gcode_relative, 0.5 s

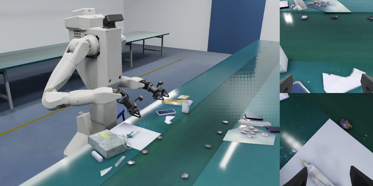R 454 -128 157, 48 42 -77, 67 -74 1, 55. L 445 263 162, 93 3 -38, 4 -100 0, 89. Camera 1376 -1436 904, -54 77 -34, 82 57 0

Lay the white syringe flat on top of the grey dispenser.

T1 G91 G1 X-4.0 Y17.0 Z-5.3 A-3.6 B3.9 C9.2 S55.4
